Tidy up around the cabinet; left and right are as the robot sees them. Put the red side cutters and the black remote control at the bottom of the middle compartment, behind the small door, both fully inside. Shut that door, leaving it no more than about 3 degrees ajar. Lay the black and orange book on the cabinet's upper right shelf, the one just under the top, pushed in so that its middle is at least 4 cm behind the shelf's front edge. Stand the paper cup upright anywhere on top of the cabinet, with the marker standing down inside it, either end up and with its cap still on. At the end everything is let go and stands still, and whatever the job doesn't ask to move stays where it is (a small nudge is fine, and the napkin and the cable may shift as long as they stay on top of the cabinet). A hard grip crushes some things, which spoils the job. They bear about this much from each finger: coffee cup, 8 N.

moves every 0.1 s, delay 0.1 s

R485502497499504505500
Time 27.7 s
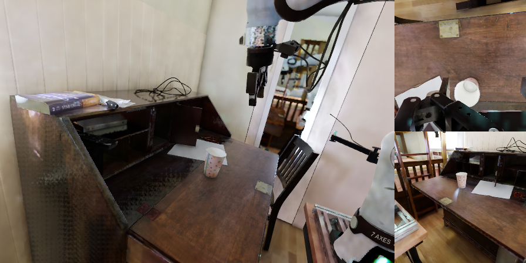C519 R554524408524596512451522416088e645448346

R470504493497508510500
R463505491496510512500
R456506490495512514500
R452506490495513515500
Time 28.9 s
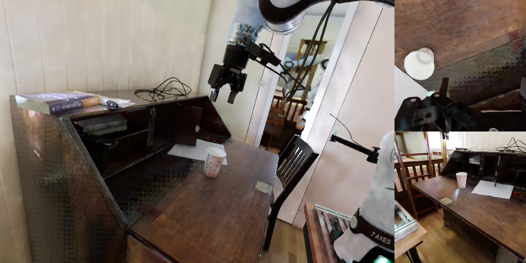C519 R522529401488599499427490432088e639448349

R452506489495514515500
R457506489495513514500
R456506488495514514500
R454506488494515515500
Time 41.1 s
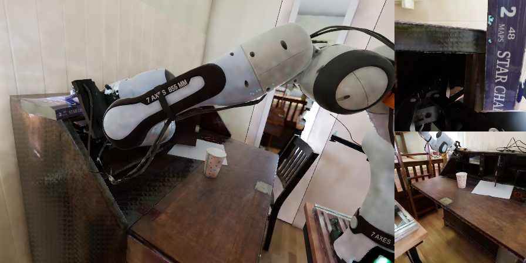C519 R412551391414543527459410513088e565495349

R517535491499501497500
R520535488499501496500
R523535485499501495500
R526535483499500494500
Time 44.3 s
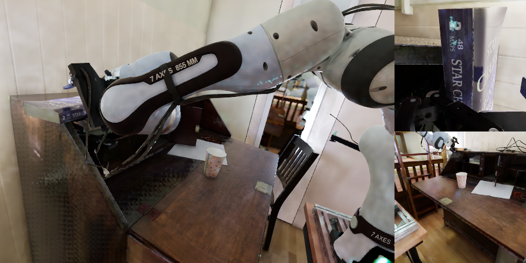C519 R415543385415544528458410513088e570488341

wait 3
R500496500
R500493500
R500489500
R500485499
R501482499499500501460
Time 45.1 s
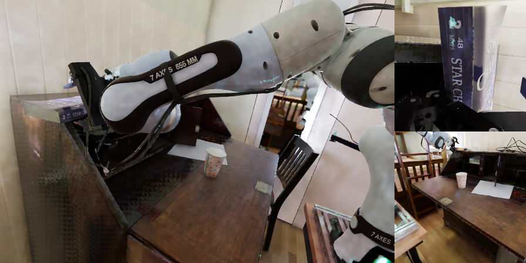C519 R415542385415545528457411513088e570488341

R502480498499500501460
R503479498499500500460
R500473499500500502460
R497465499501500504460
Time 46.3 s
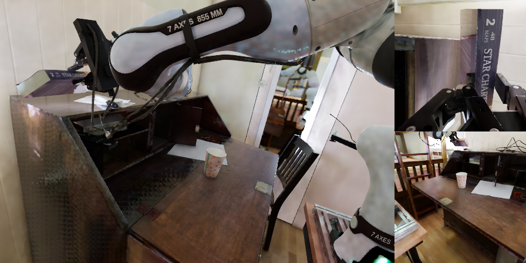C519 R420522386415545528457411513033e578478338

R539496525498497495490
R538494522498496495490
R538492518499495495490
R541492520499494494490
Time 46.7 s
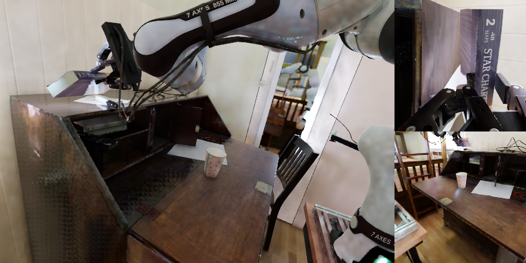C519 R429522398417550527453413515033e583470345

R536491516499494495490
R538490519499494495490
R539490519499494496490
R542491522499494496490
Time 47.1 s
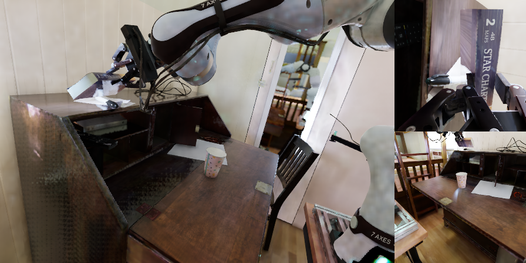C519 R437522407420555523447416515033e589465352

R536491516499495497490
R537491517499495497490
R537491518499496497490
R540493521499496497490
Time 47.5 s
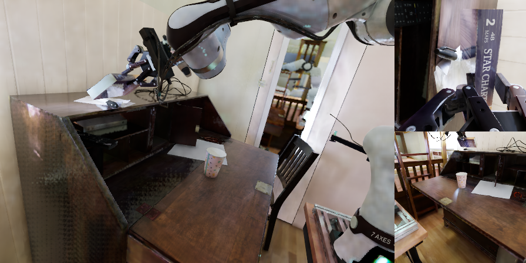C519 R445522415421558521444418515033e594462356

R534493516500496498490
R535493518500496499490
R535493519500497500490
R538494523500497500490
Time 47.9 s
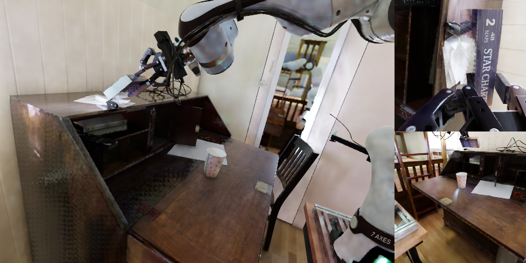C519 R453522425422560519442420515033e599459360

R532493517
R533494518
R533494519
R536495523
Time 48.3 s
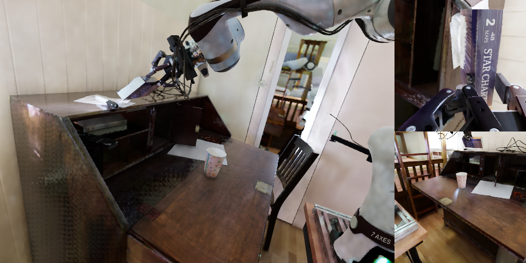C519 R460522434422560519442420515033e602458362

R531495518501498501490
R531495520502499502490
R531496521502500503490
R534497524502500503490
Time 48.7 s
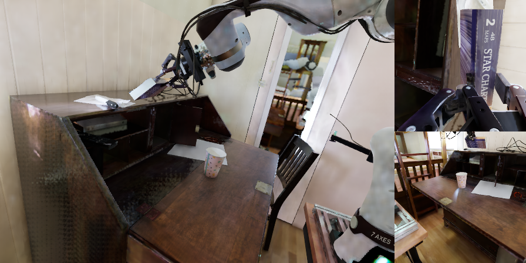C519 R467523443422559520443419515033e604457364

R529497518
R530496521502500503490
R530496522502500503490
R533497526502500504490
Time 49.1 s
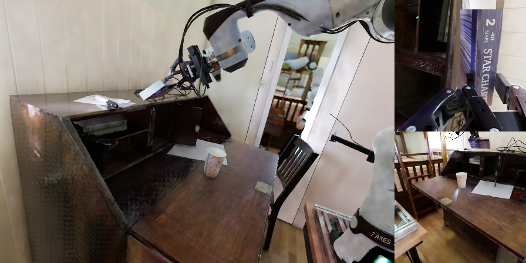C519 R474524453421557522445418515033e606457367

R528497520502500503490
R529498522502500504490
R530498524502501504490
R532499528502501504490
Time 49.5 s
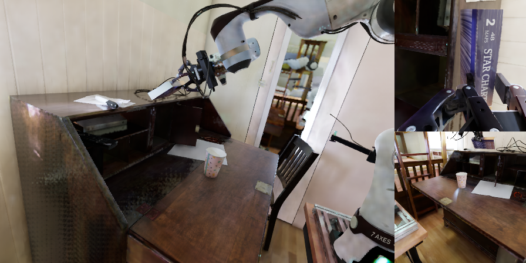C519 R481525463419553524449415515033e607457369

R528499523502501503490
R528500525502501503490
R528502527502502503490
R530504531502502504490
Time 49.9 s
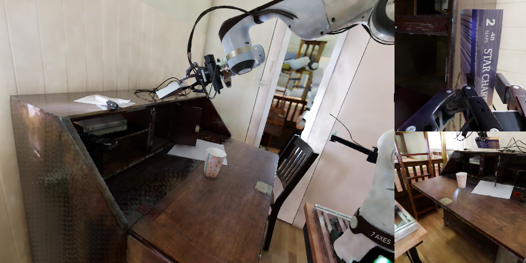C519 R488525472417549526453413515033e608457371

R526504525502501503490
R526505528502501503490
R526505531502502503490
R528505535503503504490
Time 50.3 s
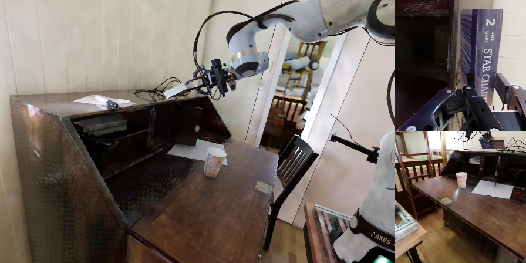C519 R495526480416546528456411515033e609457374

R523503529502502503490
R523503531502502503490
R523503534502502503490
R525503538503503504490
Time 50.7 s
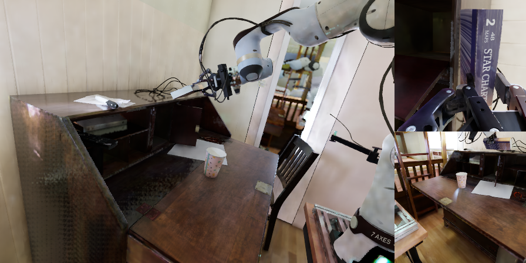C519 R502528489415542531460409514033e609458377

R520503532502502503490
R521504533502502503490
R522504535502502503490
R525505539502503504490
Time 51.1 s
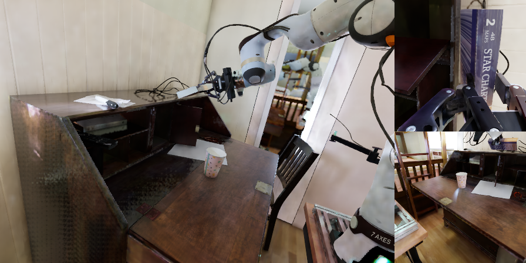C519 R509529500414538533465407513033e609460381

R521504532502503503490
R522506533502503503490
R521508534502503504490
R523509538502503504490
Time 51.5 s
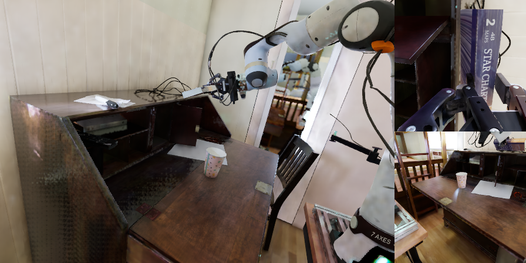C519 R515530509413534536468406513033e608462385

R519508530501502503490
R519512532501502504490
R519516533502503505490
R518518533502503505490
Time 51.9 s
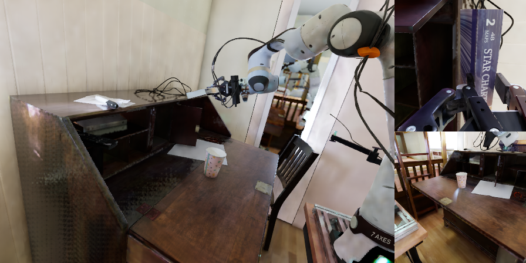C519 R520533518413530539473404512033e607465390

R519527534503504506490
R518532534503504507490
R515533530503504507490
R512539526503503507490
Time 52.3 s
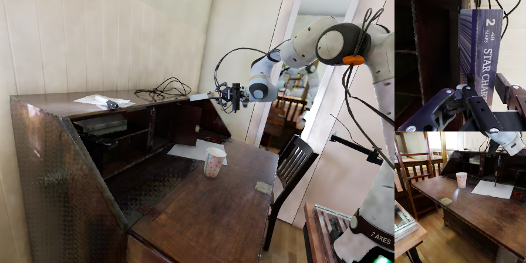C519 R526541528412521543481402509033e605472398

R508542523503503507490
R505543520503503507490
R503535516502503506490
R502531513502503505490
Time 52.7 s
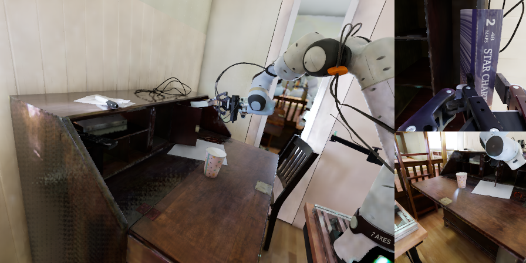C519 R528551533412514546487401506033e603479404

R502525512502502505490
R502521510502502505490
R503519509501502504490
R503517508500502504490
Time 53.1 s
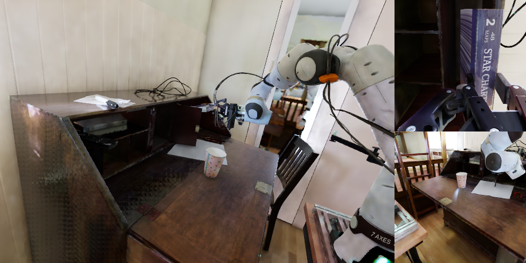C519 R529560536413508548492400503033e602485409

R503514506500501503490
R502512505
R502511504500501503490
R502510504500501503490
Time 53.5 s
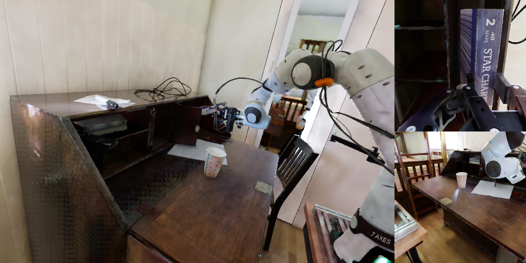C519 R529563538413506549494400502033e602488411

R502511504500501503490
R502509503
R502506503
R502504502
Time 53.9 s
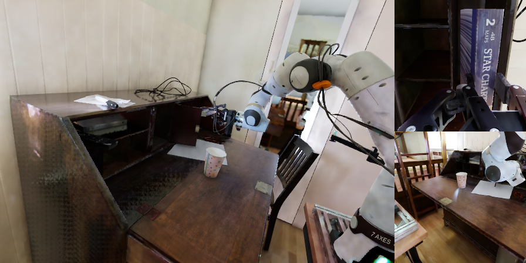C519 R529566538413504549496400501033e602491412

R502502501
R502501500
R502501500
R502502500
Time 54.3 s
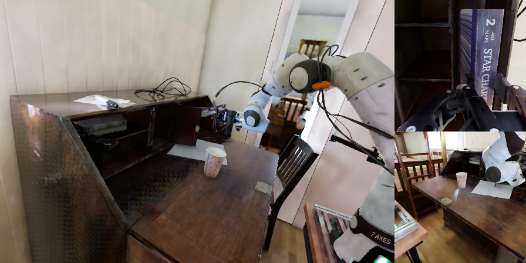C519 R529566539413503549497400501033e602491413

R502501500
hold
hold
R499500498
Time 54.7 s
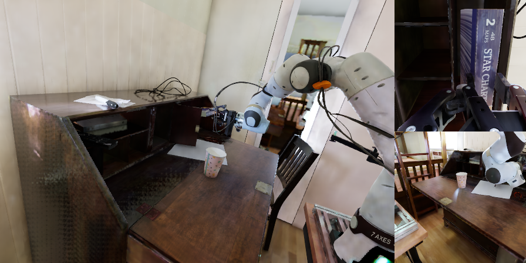C519 R530566539413503550498400502033e603491413

R499500498
hold
hold
hold
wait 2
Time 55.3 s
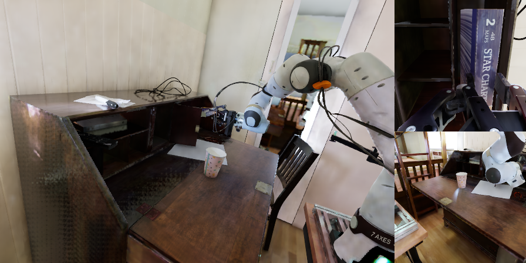C519 R529566539413503549498400502033e603491413

hold
hold
hold
hold
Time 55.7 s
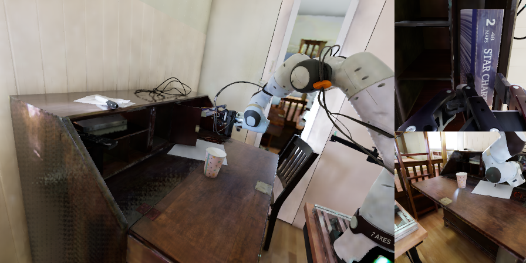C519 R530566539413503550497400502033e603491413

hold
R500501498
R486503505
R473504512
R470504514
R462507520
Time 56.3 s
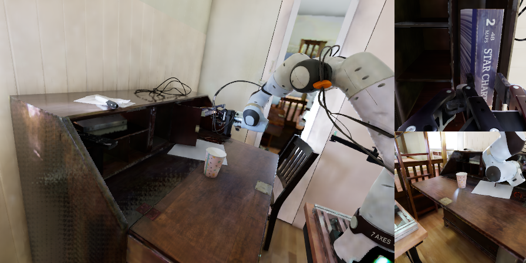C519 R527565539413504550496400502033e602492413

R458511525
R467512523
R464513525
R462514527
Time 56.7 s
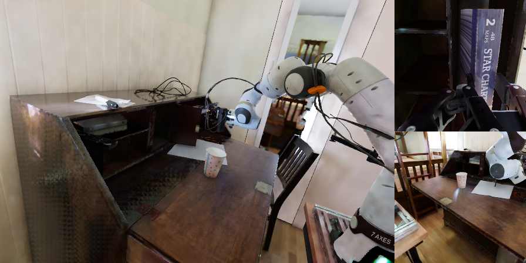C519 R517566543413505549495400501033e599498415

R462515527
R463516525499501503490
R472520519499500503490
R480522514499500503490
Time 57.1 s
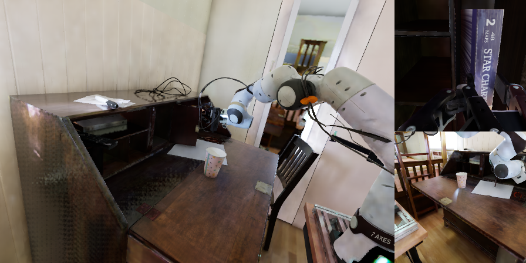C519 R508569548414506550494400502033e596509417

R488518511499500503490
R493516509
R496514507499501502520
R498513506499501502520
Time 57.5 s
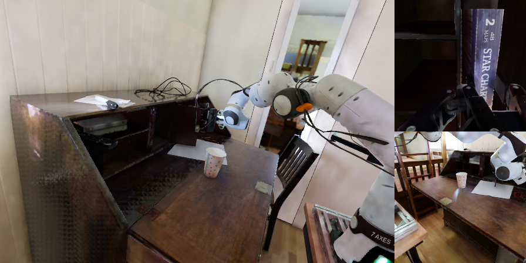C519 R505570550413505549496400501032e596515418

R498512505499501501521
R498511505499501502513
R498509504499500502505
R498506503
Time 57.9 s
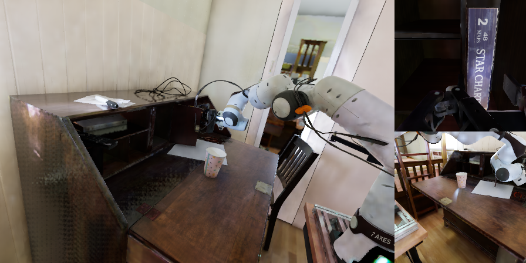C519 R505572550414504550496400502053e596517419

R499503502
hold
R500498500
R500498499
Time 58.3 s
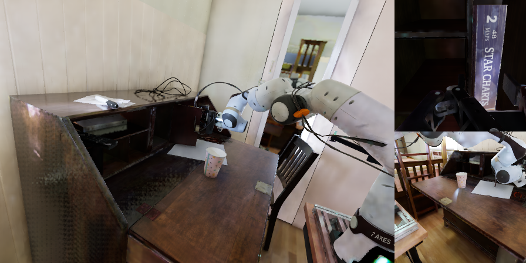C519 R505574551414504550497400503052e596520420

hold
R500500498
R513501491
R526501485
R535500480
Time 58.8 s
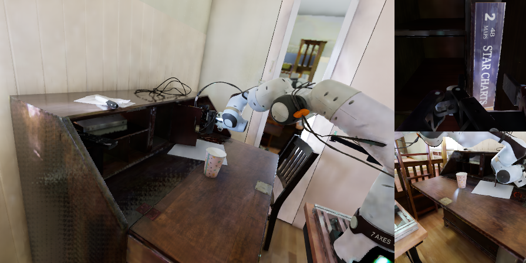C519 R506574551414504550497400503052e596519420

R539496477
R531486481
R521479484
R510471490
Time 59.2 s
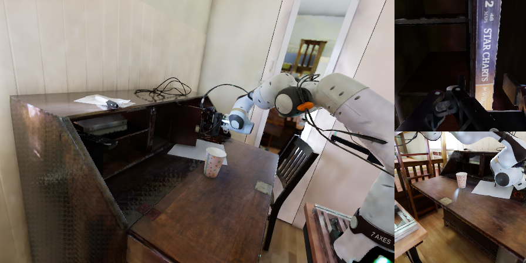C519 R516573551414504551498400504052e598512419

R503468494
R495477496
R489489498
R482498501
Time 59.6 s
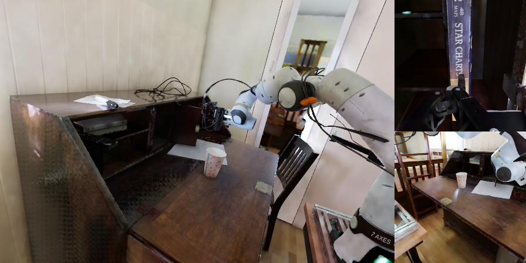C519 R516566551414502551499400502052e599508419

R476504504499499497500
R472506506
R472508507
R475508508
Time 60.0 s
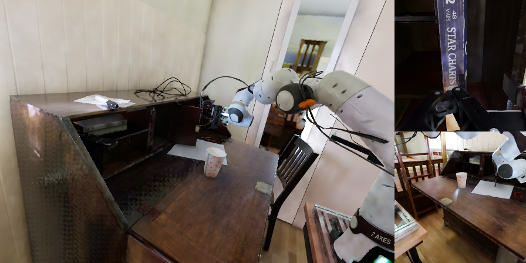C519 R511564553414502551499400502052e598511419

R482507506
R485506506
R487505505
R487504505
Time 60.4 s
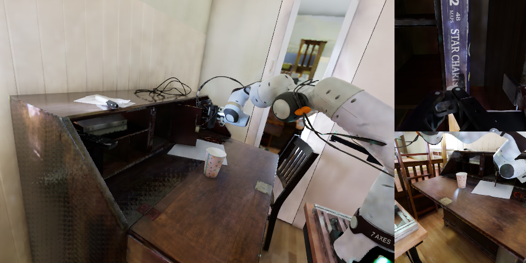C519 R506565555414503550498400503052e597518420

R488504505
R488505505
R489505505
R491505504
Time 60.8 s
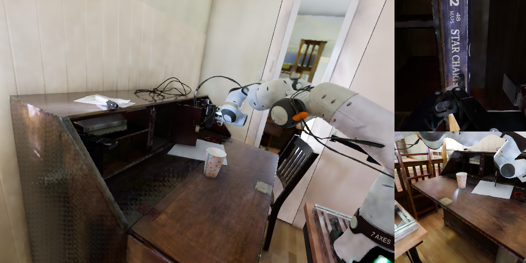C519 R503565556414503550498400503052e597524420

R494504502
R497504501
R499503501
R500503501
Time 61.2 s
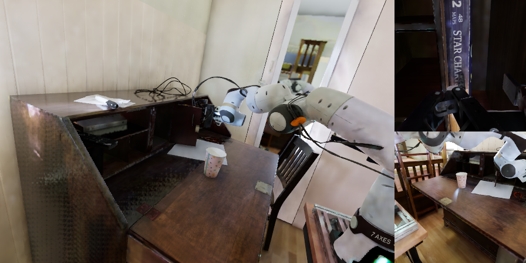C519 R501566556413503550499400503052e597528421

R500502501
R501502501
R501502501
R501501501
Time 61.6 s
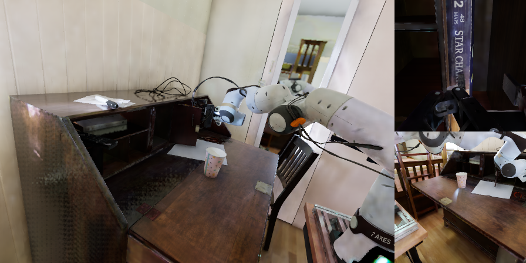C519 R501566556413504550497400502052e597529421

hold
hold
hold
hold
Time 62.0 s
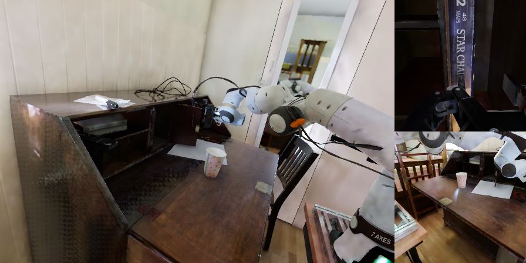C519 R502567557413504550497400502052e597528421

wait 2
R511500494
R522500489
R535499482
R543495475
R543493470
R542492461499500502536
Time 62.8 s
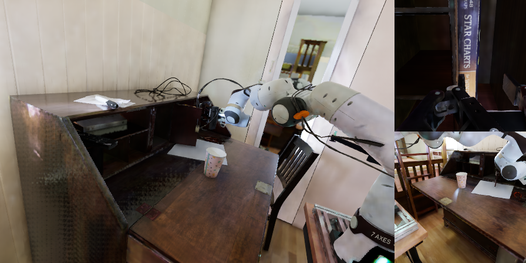C519 R510569557414505550496400503052e599520421

R540493454498500503536
R536494451497500503533
R534495445494499504524
R531496440490499505515
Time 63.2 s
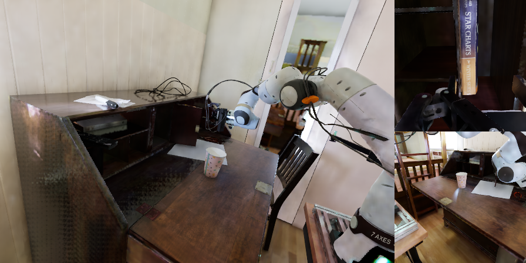C519 R521569551413507550496400507077e602506419

R529497437489498506507
R527498433487497506500
R526498431484497507500
R526497430483497508500
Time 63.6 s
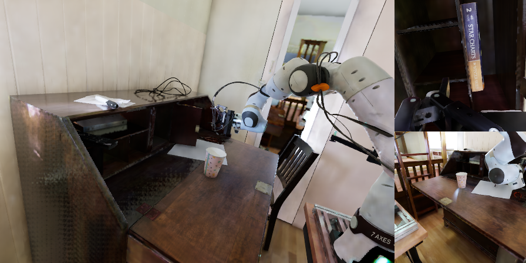C519 R529572540413509548500402518088e605494416

R525497430482497508500
R525496429482497508500
R525496429482497508500
R525496429482497509500
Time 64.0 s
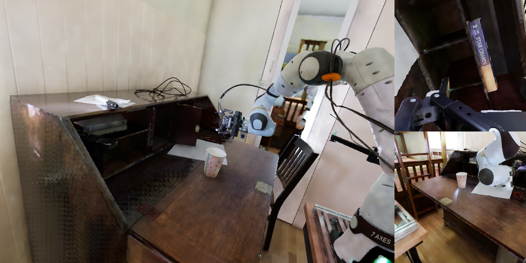C519 R536575527412513545504406534088e609485412

R525496430482497509500
R525496430482497509500
R524496430482497509500
R524495430482497509500
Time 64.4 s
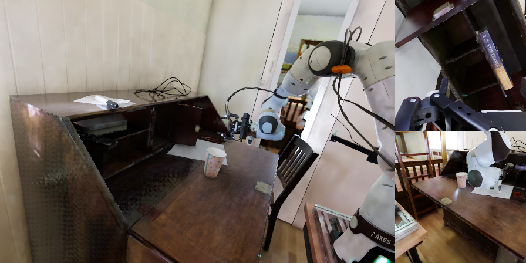C519 R543578513410516541508414551088e613478408

R523494431482497509500
R522494431481497509500
R520494430481498509500
R519494431482498509500
